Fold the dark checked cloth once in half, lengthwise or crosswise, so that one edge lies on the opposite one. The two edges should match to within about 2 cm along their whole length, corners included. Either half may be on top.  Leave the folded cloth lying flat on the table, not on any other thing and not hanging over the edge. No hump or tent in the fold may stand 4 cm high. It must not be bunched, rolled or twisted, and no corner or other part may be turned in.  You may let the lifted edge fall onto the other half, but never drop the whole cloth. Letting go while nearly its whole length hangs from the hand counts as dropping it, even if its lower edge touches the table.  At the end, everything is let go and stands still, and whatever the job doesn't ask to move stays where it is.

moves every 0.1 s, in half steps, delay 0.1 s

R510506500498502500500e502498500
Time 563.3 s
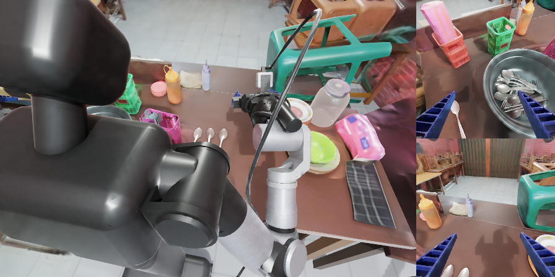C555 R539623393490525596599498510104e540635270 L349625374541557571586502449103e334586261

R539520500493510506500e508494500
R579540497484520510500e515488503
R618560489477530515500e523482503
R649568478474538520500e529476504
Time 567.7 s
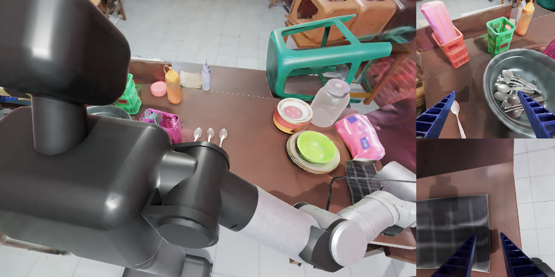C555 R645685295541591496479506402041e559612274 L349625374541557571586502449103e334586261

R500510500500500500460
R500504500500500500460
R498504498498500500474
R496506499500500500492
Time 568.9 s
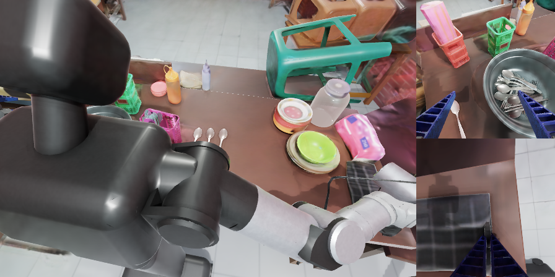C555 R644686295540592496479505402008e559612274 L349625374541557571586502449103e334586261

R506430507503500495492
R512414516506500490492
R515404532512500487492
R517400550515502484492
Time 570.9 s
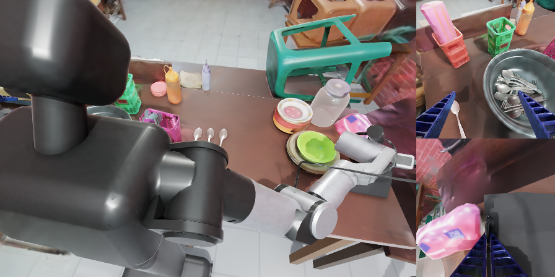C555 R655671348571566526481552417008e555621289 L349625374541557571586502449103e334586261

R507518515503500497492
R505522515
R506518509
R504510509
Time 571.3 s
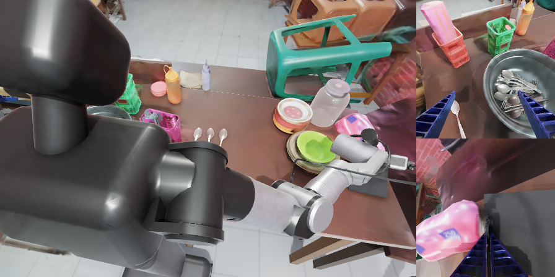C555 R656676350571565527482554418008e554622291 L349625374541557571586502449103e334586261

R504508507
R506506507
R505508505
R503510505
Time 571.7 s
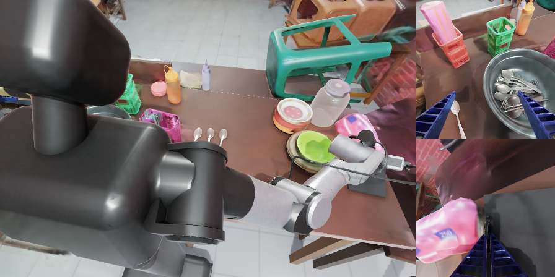C555 R656679351571565527482554418008e554622293 L349625374541557571586502449103e334586261

R503508503
R503502503
R503498503
R502496502
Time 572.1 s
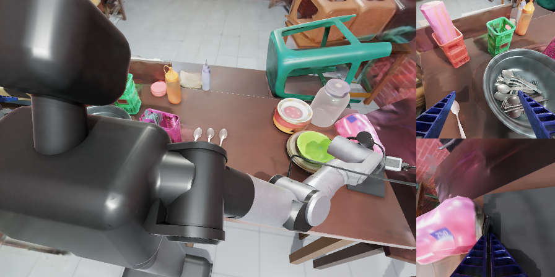C555 R656680351571565526482553418008e554622294 L349625374541557571586502449103e334586261

R502494502
R502494502
R502494502
R502496502
R502496500
hold
R502498500502500498518
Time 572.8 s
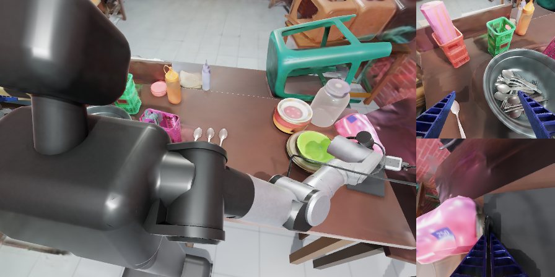C555 R656680351571565527482554418008e554622294 L349625374541557571586502449103e334586261

R502500500502500498518
R500502500500500500514
hold
hold
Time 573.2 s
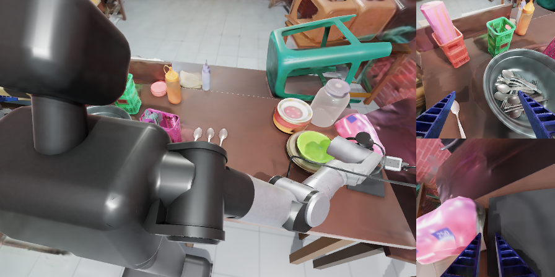C555 R656680351572564527482554418025e554622294 L349625374541557571586502449103e334586261

hold
hold
R497476497498500500500
R492454493494500501500
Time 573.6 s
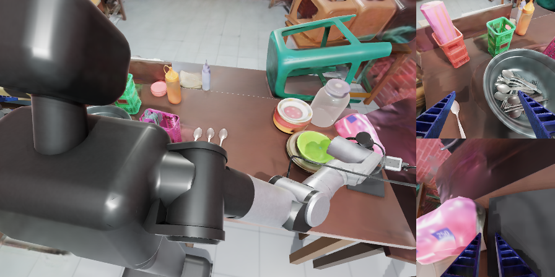C555 R656679351571565526482553417025e554622293 L349625374541557571586502449103e334586261

R485432487490500500521
R477426480488500501521
R467420472488498501539
R460418468488498501529
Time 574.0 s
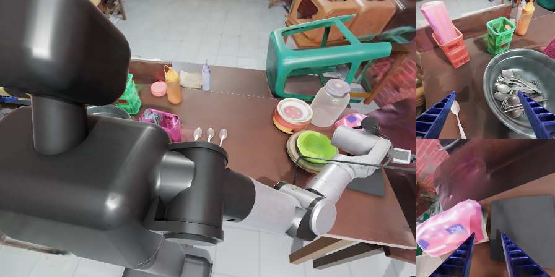C555 R651665347570568521481546413056e556621288 L349625374541557571586502449103e334586261

R458428466490500500535
R459438470492500500521
R464454473494500501522
R471462478496500501513
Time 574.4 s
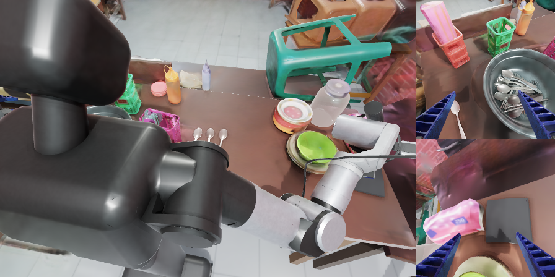C555 R642653341569570516480540410096e556619281 L349625374541557571586502449103e334586261

R485480487498500500507
R497492495
hold
hold
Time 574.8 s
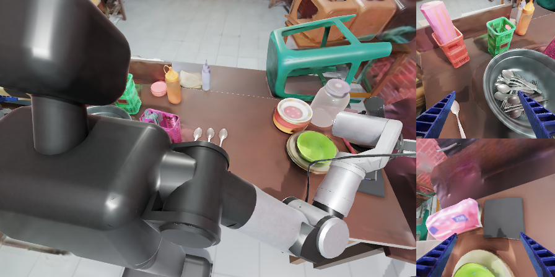C555 R641650339569571516480539410102e557618279 L349625374541557571586502449103e334586261

hold
hold
hold
hold
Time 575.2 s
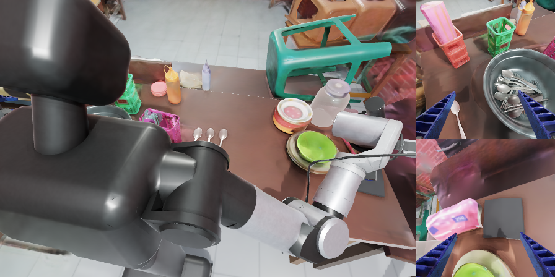C555 R641650339569571516480539410102e557618279 L349625374541557571586502449103e334586261

hold
hold
hold
hold
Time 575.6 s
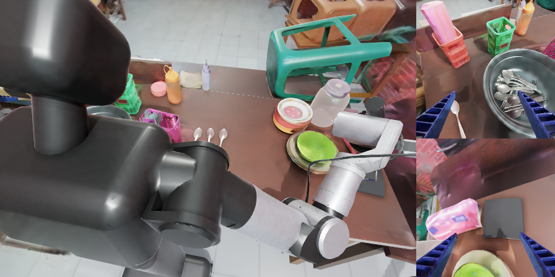C555 R641650339569571516480539410102e557618279 L349625374541557571586502449103e334586261

hold
hold
hold
hold
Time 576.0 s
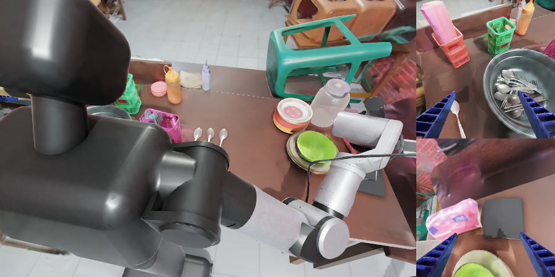C555 R641650339569571516480539410102e557618279 L349625374541557571586502449103e334586261

done
